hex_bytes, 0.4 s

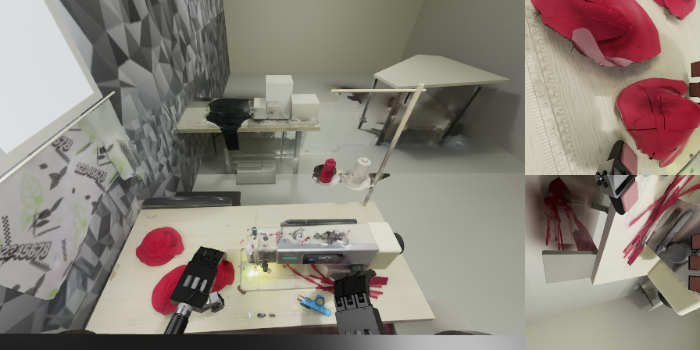R 294 778 180, -29 73 62, 69 -29 66, 106, tips -34 87 165, 41 198 217, 36 224 192, 34 245 163. L -189 873 309, 79 54 29, 50 -31 -81, 113, tips -32 -93 162, 46 -213 208, 40 -240 184, 39 -257 151. Base. Camera 884, 0 68 73, 100 1 0

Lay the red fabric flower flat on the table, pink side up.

80080080080080080017A8008008008008008008008008008008008007E87F48158008008001248008008008258117ED81480B7F5800800800800800800
